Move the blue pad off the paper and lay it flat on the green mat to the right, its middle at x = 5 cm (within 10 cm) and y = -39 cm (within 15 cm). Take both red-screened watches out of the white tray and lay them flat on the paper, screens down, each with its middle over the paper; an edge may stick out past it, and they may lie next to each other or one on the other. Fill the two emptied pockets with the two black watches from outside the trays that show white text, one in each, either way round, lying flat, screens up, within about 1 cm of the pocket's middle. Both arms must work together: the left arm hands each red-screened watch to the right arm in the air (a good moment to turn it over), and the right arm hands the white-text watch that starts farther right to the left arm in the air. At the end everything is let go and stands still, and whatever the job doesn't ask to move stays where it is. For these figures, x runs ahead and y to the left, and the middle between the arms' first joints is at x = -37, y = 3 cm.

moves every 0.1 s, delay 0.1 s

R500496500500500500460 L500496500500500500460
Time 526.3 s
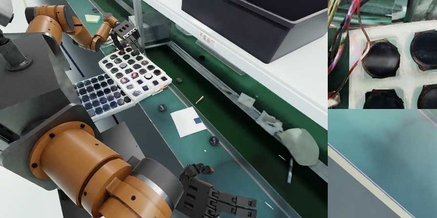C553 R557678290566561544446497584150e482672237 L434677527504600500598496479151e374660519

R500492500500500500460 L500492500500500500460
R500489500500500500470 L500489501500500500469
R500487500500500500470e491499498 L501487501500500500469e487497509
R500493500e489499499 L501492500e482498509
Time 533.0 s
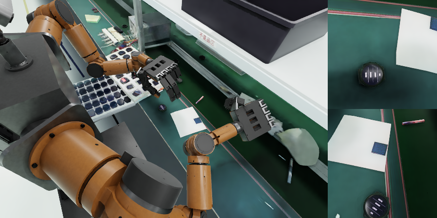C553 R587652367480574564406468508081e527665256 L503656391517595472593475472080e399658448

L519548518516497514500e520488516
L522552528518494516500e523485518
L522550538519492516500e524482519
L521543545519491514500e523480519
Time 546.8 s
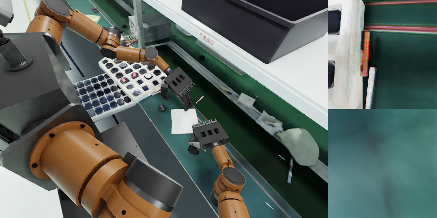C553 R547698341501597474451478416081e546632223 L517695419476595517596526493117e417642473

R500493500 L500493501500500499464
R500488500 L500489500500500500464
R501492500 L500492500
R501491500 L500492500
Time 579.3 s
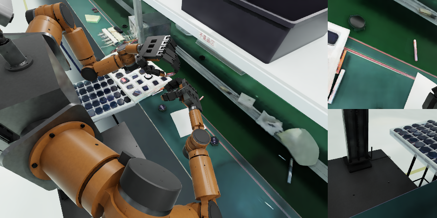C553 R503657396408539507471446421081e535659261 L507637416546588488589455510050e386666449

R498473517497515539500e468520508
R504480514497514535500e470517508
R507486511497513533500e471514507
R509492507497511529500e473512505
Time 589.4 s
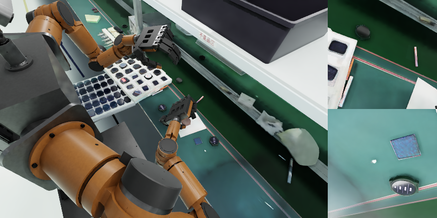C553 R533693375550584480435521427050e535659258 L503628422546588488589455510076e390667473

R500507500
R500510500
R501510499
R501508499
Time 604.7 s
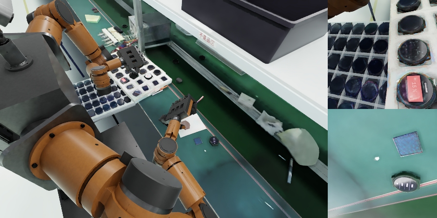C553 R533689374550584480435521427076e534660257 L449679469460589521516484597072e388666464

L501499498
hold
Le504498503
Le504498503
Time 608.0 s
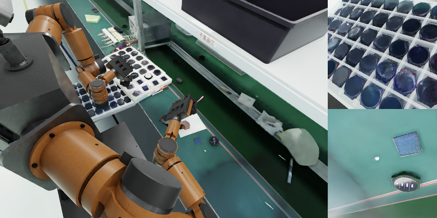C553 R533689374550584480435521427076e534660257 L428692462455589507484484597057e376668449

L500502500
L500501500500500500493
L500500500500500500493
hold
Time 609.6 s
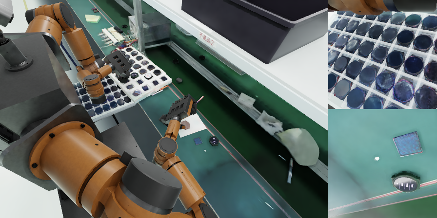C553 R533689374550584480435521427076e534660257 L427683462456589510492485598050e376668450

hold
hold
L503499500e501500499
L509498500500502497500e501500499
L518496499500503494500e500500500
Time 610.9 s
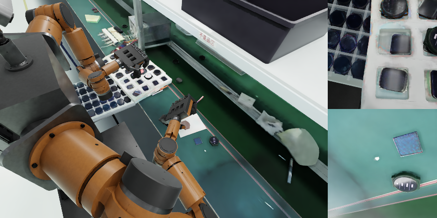C553 R533689374550584480435521427076e534660257 L464669457500599516513484598050e377668451

L546468480501515485500e502500500
L544467476501515485500e502500500
L540468473501516487500e502500500
L535470470501517488500e502500501
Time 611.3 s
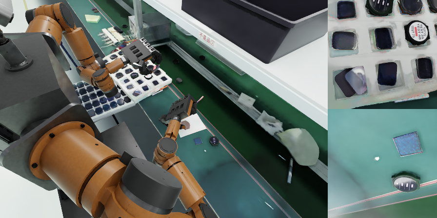C553 R533689374550584480435521427076e534660257 L485654447527595513532478592050e377668451

L530472468501517489500e502500501
L525475467502517491500e502500501
L521480467502516493500e502500500
L517485467502516495500e502500500
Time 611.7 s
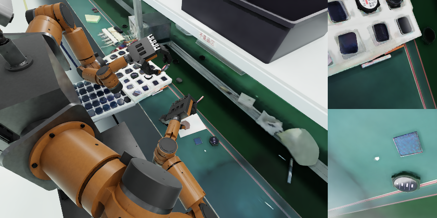C553 R533689374550584480435521427076e534660257 L499642431545589505552470580050e378668451

L512488468502515496500e501500501
L509492470502514497500e501500501
L506496473502513498500e501500501
L504499478502511499500e501500501
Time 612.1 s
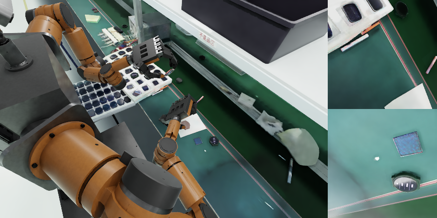C553 R533689374550584480435521427076e534660257 L504637416550586495568464564050e379668452

L502501482502509500500e502500501
L501501485501507501500e501500500
L501501489501505501500e501499499
L500501495e500500500
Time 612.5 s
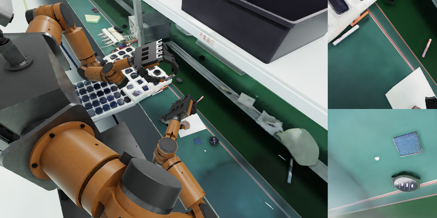C553 R533689374550584480435521427076e534660257 L505637408549587491576463554050e379668452

Le500500501
hold
hold
hold
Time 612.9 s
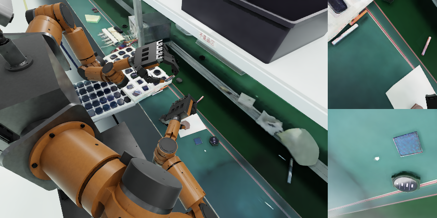C553 R533690374550584480435521427076e534660257 L505638407549587490576463553050e379668452

hold
R499500500e500500500
R497500501501501503500e499500501
R495501503502502506500e499501500
R493502503503502508500e499501500
R490502504503502510500e499501499
R488503505504503512500e498502500
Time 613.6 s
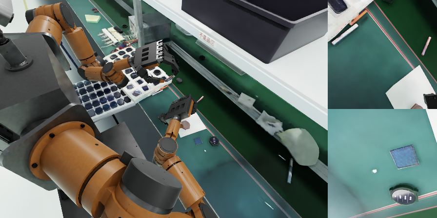C553 R530690375540590482431516429076e533660257 L505638407549587490576463553050e379668452

R486502506505504515500e497502499
R485501506505504517500e497502500
R483499508506504518500e497502500
R482497509506504519500e496503500
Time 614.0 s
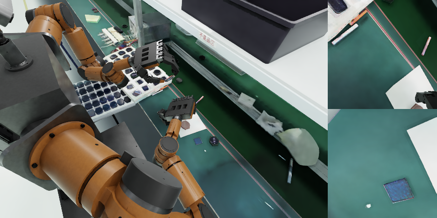C553 R523691378515598488425503434076e532661257 L505638407549587490576463553050e379668452

R481495510507505521500e496503500
R481492511507506522500e496503501
R481490511507505523500e496503501
R481487511508505524500e496503499
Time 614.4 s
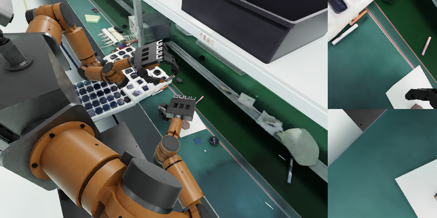C553 R514688383479598499422483440076e530662257 L505638407549587490576463553050e379668452

R483485511507506524500e495503500
R484482512507506525500e495503501
R486479512508506525500e495503500
R489478512509506525500e495503499
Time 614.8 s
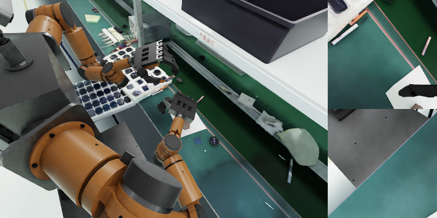C553 R506680388443581513429459443076e528664257 L505638407549587490576463553050e379668452

R491476511508505524500e495503499
R494475510507505524500e496503500
R497474509508506525500e496503500
R500475508508506523500e495503499
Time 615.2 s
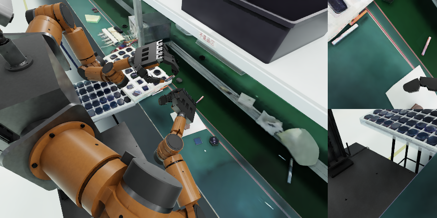C553 R502668393418549528444440442076e526665257 L505638407549587490576463553050e379668452

R502476507507505522500e495503500
R505476506507504521500e496502500
R507477505507504520500e496502499
R507480503506504518500e496502500
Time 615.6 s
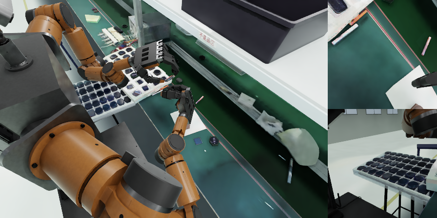C553 R504657396409513539463430438076e524666257 L505638407549587490576463553050e379668452

R508482502505504517500e496502500
R509484502505504515500e497502500
R508486502504503513500e497501500
R507489501503502511500e498501500
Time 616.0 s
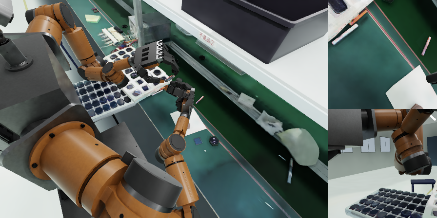C553 R507649397411486544478428434076e523667257 L505638407549587490576463553050e379668452

R506491500503502508500e498501499
R505495500502501505500e498501499
R503497500501501504500e499500500
Re500500500
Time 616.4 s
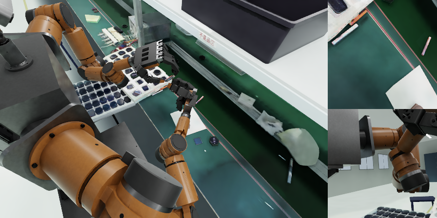C553 R510645397415474546485428432076e522667257 L505638407549587490576463553050e379668452

hold
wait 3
R498498502
R496495504
R496494505
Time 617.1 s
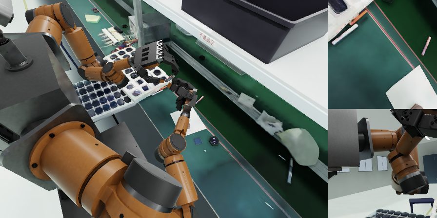C553 R510645398415474546485428432076e522667258 L505638407549587490576463553050e379668452

R496494504
R495494504
R495494505
R497495503
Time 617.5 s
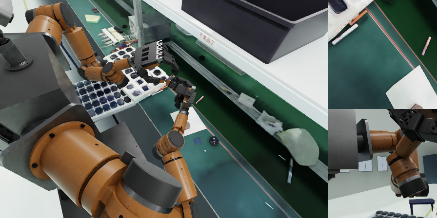C553 R508642400415474546485428432076e523667260 L505638407549587490576463553050e379668452

R498497502
R499499502500500500492
R499500502500500500492
R500500502
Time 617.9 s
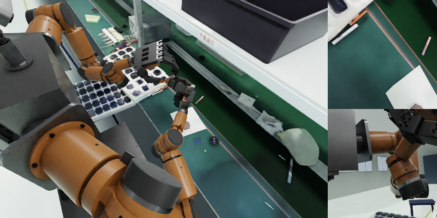C553 R507641401415474546485428432067e523667262 L505638407549587490576463553050e379668452

R500501502500500500495
R500501502500500500494
hold
R500501501500500500495
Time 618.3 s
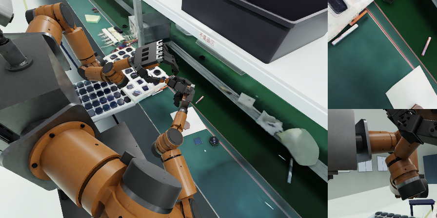C553 R507641401415474546485428432061e523667263 L505638408549587491576463553050e379668452

R500501501500500500495
R500501500500500500494
R500500500500500500495
hold
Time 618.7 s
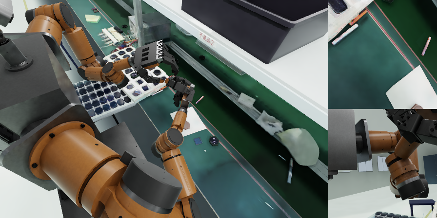C553 R507642402415474546485428432051e522667263 L505638408549587491576463553050e379668452

hold
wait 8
L500500500500500500509
L500500500500500500509
hold
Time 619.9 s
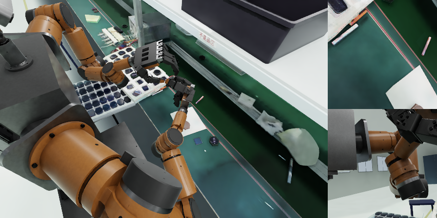C553 R507642402415474546485428432050e522667263 L505638408549587491576463553058e379668452

hold
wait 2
L500500499500500500509
L499500499500500500509
L498498501500500500511
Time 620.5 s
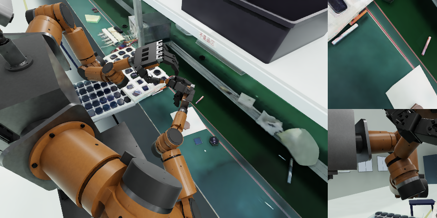C553 R507642402415474546485428432050e522667263 L505638407549587491576463553066e379668452

L497498501500500500509e504500509
L495495503e503501510
L493491505
L495494504
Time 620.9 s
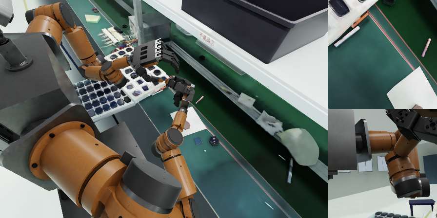C553 R507642402415474546485428432050e522667263 L503636409549587491576463553076e380669454

L496495504
L494492506e503501509
L495494505e507500515
L495493503
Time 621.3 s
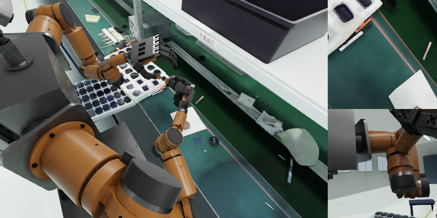C553 R507642402415474546485428432050e522667263 L501633411549587491576463553076e379669455

L494491506
L495493504e505500511
L498498501e508499514
hold
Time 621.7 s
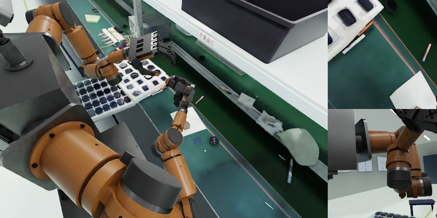C553 R507642402415474546485428432050e522667263 L499630413549587490576463553076e380669457

hold
hold
R500501500500500499500e500500500
R497504501499499497500e500500500
R494507501498498494500e501499501
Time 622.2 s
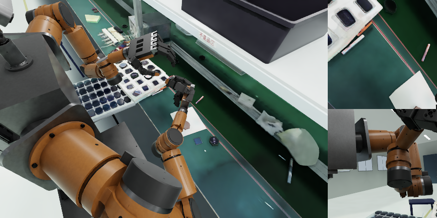C553 R507642402415475546485428432050e523667263 L499630413549587490576463553076e381669458

R493510501497498491500e502499502
R491514501496497488500e502499502
R490516501495497486500e502499503
R490519501495497483500e502498504
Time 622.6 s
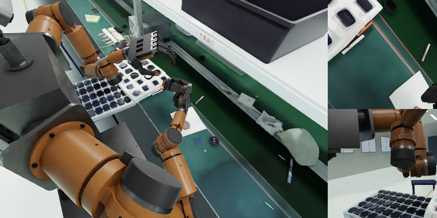C553 R503648402410492543475428436050e523667264 L499630413549587490576463553076e381669458

R489522501494495481500e503498504
R490526500493495480500e503498505
R492526499493495479500e503498504
R495528498492495477500e503498505
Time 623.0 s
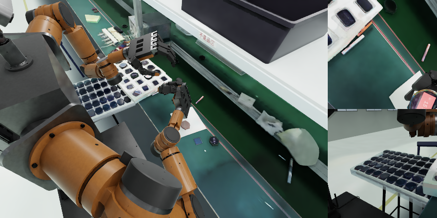C553 R498658402410525536458432440050e524666266 L499630413549587490576463553076e381669458

R497529497492494476500e504497505
R499530495492494475500e504497505
R503529494492494474500e503497505
R507528494492494473500e503497505
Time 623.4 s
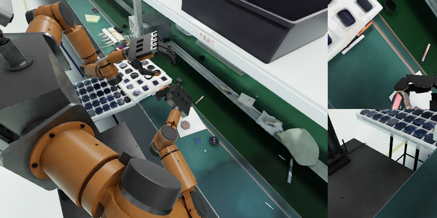C553 R498672400425563522438446443050e526665268 L499630413549587490576463553076e381669458

R510527493492494473500e504497506
R512525493491493474500e504497506
R515522493491494474500e503497506
R517518492492494474500e503497505
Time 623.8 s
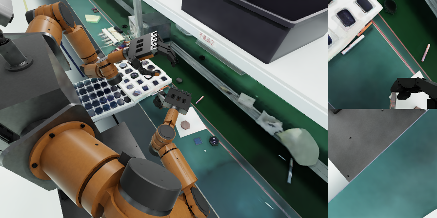C553 R503684397458590505425468442050e527663271 L499630413549587490576463553076e381669458

R519515492493493474500e504497504
R520512493493494475500e503497504
R520509494493495476500e503497506
R520506495493495478500e503497505
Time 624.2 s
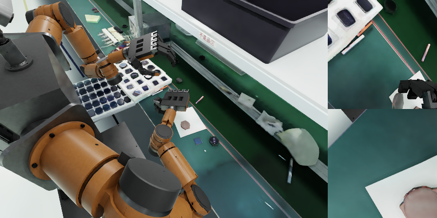C553 R512691393498600492423493437050e529662273 L499630413549587491576463553076e381669458

R520504495493495479500e502498504
R517501496495495481500e502498503
R515499497495496483500e502498503
R514499497495497485500e502498504
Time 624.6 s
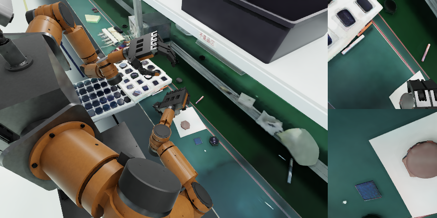C553 R520692391531594483429511431050e530661274 L499630413549587491576463553076e381669458

R511498498497497488500e502498502
R509498499497498490500e501499501
R506498499498498493500e501499502
R503499500499499497500e501499500
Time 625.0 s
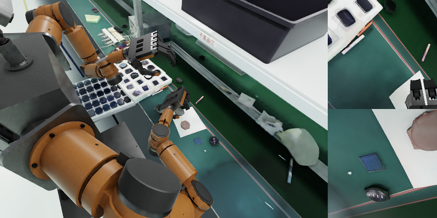C553 R525691390548585480434520427050e530660276 L499630413549587491576463553076e381669458

R502500500e500500501
hold
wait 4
R500506500
R500512500
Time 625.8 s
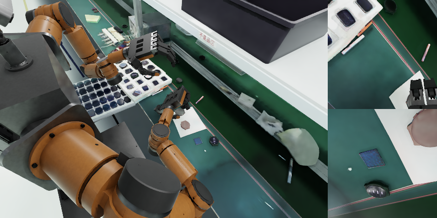C553 R526691391550584480435520427050e530660276 L499630413549587491576463553076e381669458

R500509499
R500508499
R500511500
R500509500
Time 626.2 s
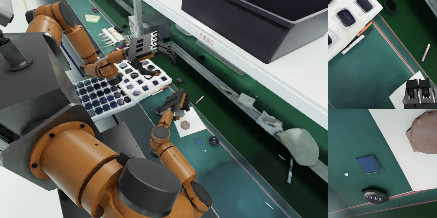C553 R526696390550584480435521427050e529661275 L499630413549587491576463553076e381669458

R500507500
R500506500
R500504500
R500502500
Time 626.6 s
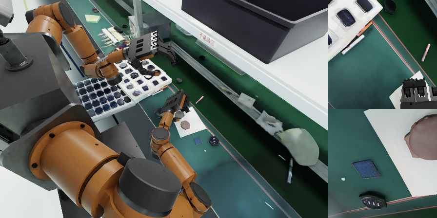C553 R526698391550584480435521427050e529662274 L499630413549587491576463553076e381669458

hold
R500500499500500500511
R500500499500500500511
R499500499500500500512
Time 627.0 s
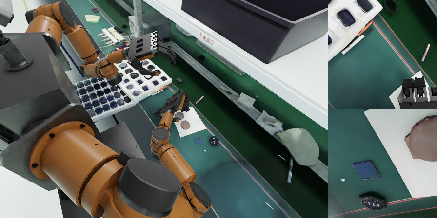C553 R526699390550584480435520427059e529662274 L499630413549587491576463553076e381669458

R499499499500500500509
R499496499500500500509
R499493499500500500507
R500489500
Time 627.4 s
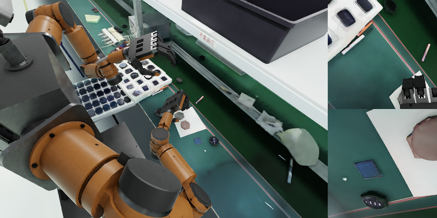C553 R525698390550584479435520427076e529662274 L499630413549587491576463553076e381669458

R500487500
R500492500
R500494501
R500491500
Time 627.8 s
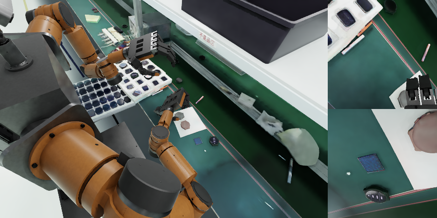C553 R525694390550584479435520427076e530661275 L499630413549587491576463553076e381669458

R499489500
R500489500
R500494500
hold
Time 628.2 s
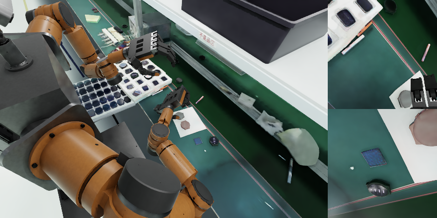C553 R525690390550584479435520427076e530660276 L499630413549587491576463553076e381669458

hold
hold
L500500500497500501500e500500501
L500500500490500502500e501500500
L501500500481501504500e500500498
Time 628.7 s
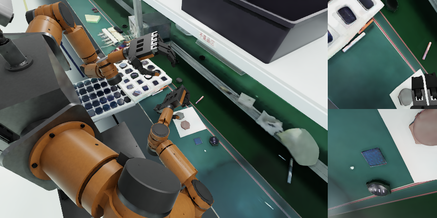C553 R525689390550584479435520427076e531660276 L499630413548587486577467555076e381669458

L502501501473500507500e501499497
L502500502468499508500e502498496
L502498502465499508500e502499496
L502498503462499509500e502498495
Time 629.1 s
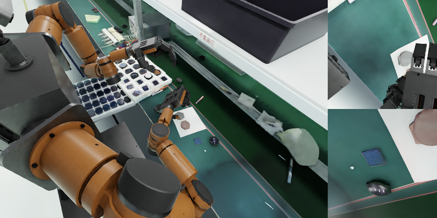C553 R525689390550584480435520427076e531660276 L499630413539576448578502562076e381668457

L503499504462498508500e501498495
L503500506465496508500e501498496
L503501507470496508500e502498496
L503501506474497506500e501499497
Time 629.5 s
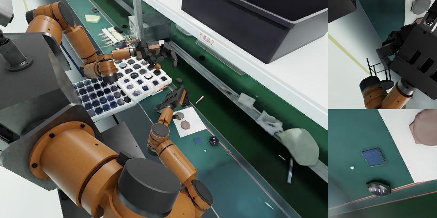C553 R525689390550584480435520427076e531660276 L501630416535539415572546551076e382668455

L502502505481497504500e500499498
L501502504489498503500e500500498
L500501501497500501500e500500499
hold
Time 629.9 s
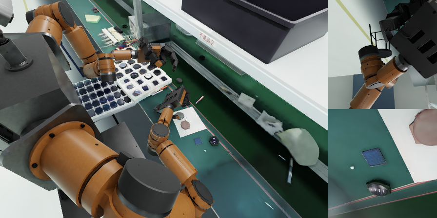C553 R525689390550584480435520427076e531660276 L501630418536519409568561540076e382667454

hold
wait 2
R506501497501503501500e499501498
R522502489502512503500e496504495
R540504477504523505500e493507492
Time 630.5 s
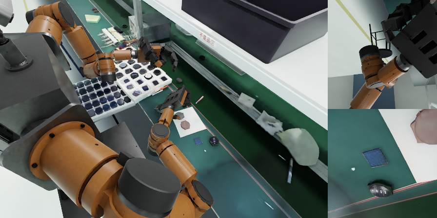C553 R528690389547585478431520431076e530661275 L501630418536519409568561540076e382667454

R551505466507531507500e490509488
R556506455509535508500e488510486
R555507446511537507500e487510484
R549507442511536505500e487509485
